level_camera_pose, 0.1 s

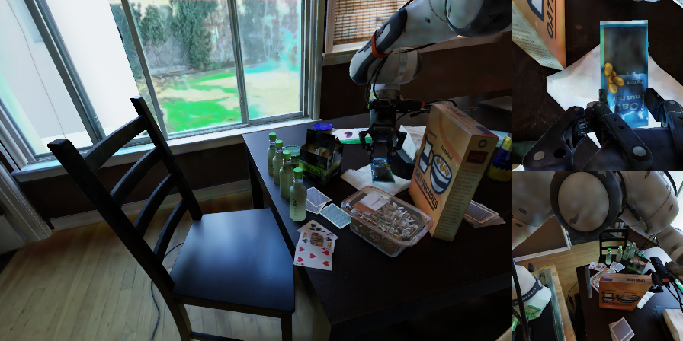R 369 438 700, -11 86 -50, -97 0 22, 48. Camera 514, -4 53 84, 100 8 0
R592609425489586450403500522048

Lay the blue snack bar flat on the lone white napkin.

R592617426487585448403500524030
